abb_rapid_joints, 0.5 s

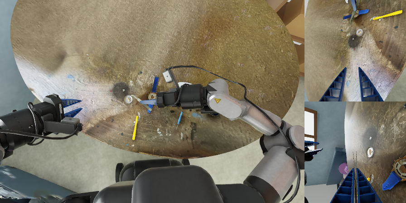R joints -49 -64 42 -115 64 -40 114, 345 29 77, 7 92 -38, 26 -39 -88, 5. L joints 46 95 73 -127 -54 -61 -12, 331 250 162, 43 -50 -75, -83 11 -55, 25. Camera 202 3 759, 21 -1 -98, -7 -100 0
T_ROB_R: MoveAbsJ [-49.3,-64.3,41.8,-115.1,63.6,-39.8,114.5], vmax, fine, tool0;
T_ROB_R: g_MoveTo 4.6;
T_ROB_L: MoveAbsJ [46.0,95.3,72.7,-126.8,-54.3,-60.7,-12.4], vmax, fine, tool0;
T_ROB_L: g_MoveTo 25.4;

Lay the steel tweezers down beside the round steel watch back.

T_ROB_R: MoveAbsJ [-50.0,-63.9,42.3,-114.5,63.7,-40.3,112.8], vmax, fine, tool0;
T_ROB_R: g_MoveTo 3.9;
T_ROB_L: MoveAbsJ [46.3,95.1,72.6,-126.5,-53.9,-60.8,-11.9], vmax, fine, tool0;
T_ROB_L: g_MoveTo 25.9;
